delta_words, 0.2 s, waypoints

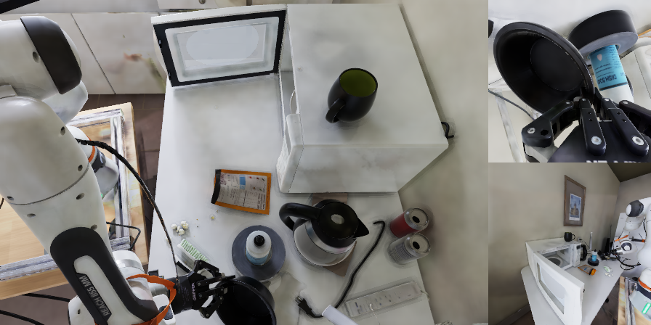R -36 819 93, 83 48 27, -16 -24 96, 12. Camera 960, 0 89 46, 100 0 0

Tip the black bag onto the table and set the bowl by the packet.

R right 10 up 10 away 24 tipnear 3 cw 1 tipleft 8 close 12
